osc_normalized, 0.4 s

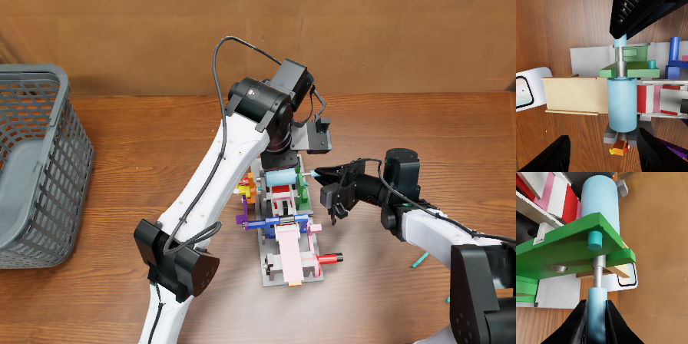R 406 -106 144, 52 77 -36, 52 4 85, 13. L 406 -14 236, 25 -17 -95, -97 -9 -24, 49. Camera 20 36 866, 48 0 -88, -2 -100 -1

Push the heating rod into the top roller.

[-0.008, 0.062, 0.001, -0.004, 0.004, 0.008, 1.00, 0.000, 0.000, 0.000, 0.000, 0.000, 0.000, 0.02]
